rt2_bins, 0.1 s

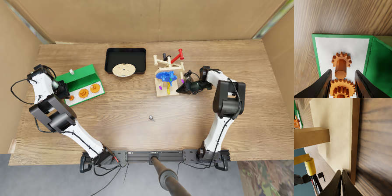R 377 -154 24, -3 81 -58, 3 -58 -81, 0. L 349 511 57, -1 -1 -100, 92 39 -2, 33. Camera 33 34 893, 33 1 -94, -1 -100 -1

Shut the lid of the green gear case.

0 128 128 128 128 128 128 254 133 120 141 132 121 126 158
